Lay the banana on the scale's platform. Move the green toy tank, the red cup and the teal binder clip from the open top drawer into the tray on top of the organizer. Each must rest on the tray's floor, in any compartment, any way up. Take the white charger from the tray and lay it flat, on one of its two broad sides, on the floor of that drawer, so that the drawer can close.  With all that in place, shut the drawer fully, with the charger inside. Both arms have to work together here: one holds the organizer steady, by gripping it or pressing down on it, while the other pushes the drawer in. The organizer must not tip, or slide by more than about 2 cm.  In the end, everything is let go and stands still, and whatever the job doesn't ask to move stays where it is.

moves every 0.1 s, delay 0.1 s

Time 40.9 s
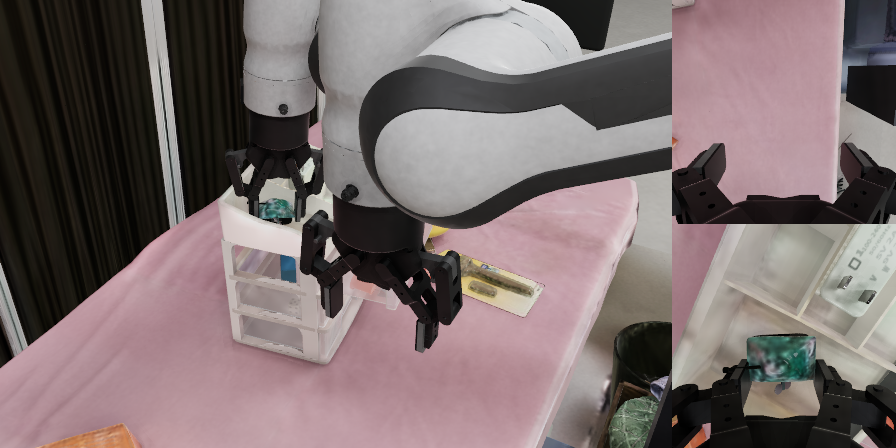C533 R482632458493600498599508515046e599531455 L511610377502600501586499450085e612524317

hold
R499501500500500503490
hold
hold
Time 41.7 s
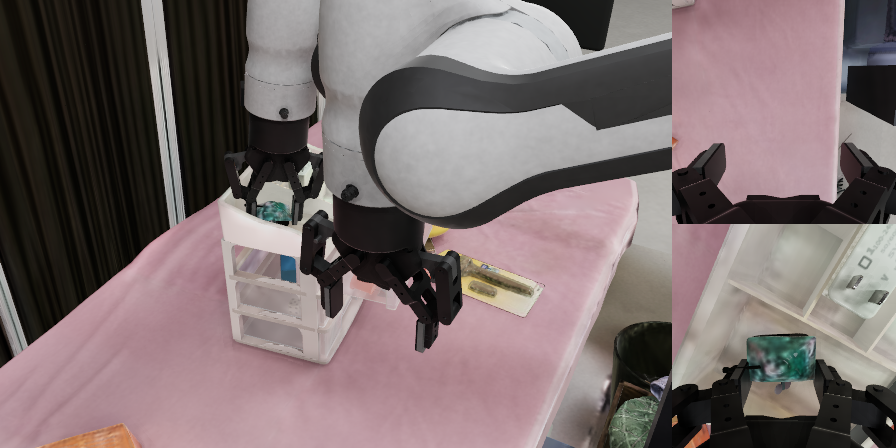C533 R481633458490599498598510515046e600531455 L511610377502600501586499450085e612524317

R504499500
R503499500
hold
hold
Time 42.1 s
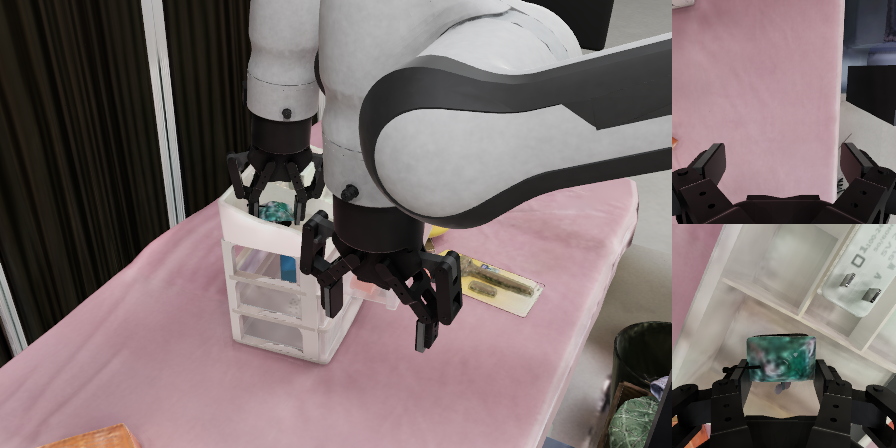C533 R482633458490599498598510515046e600531455 L511610377502600501586499450085e612524317

hold
hold
hold
R499499500500500500514
R499499500500500500511
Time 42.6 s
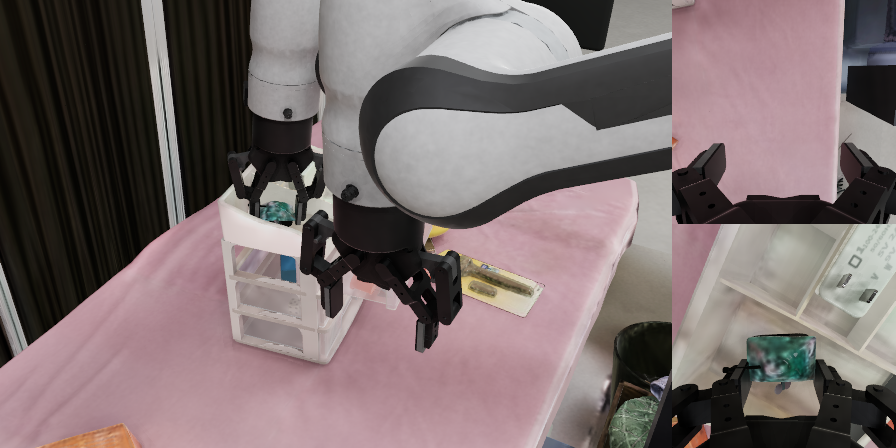C533 R482633458490599498598510515046e600531455 L511610377502600501586499450085e612524317

R499499500500500500511
R499499500500500500505
hold
hold
